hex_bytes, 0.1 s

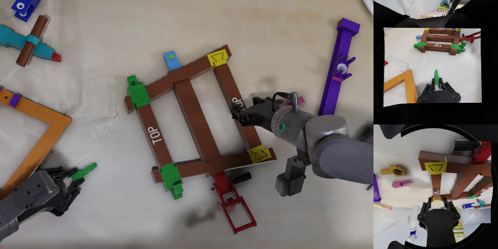R 265 780 234, -19 87 46, -93 0 -37, 39. L -55 834 93, 70 50 51, 59 0 -81, 15. Camera 848, 18 96 23, 98 -18 0

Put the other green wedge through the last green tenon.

8008008008008008007078D07F77A57F281385DFFF
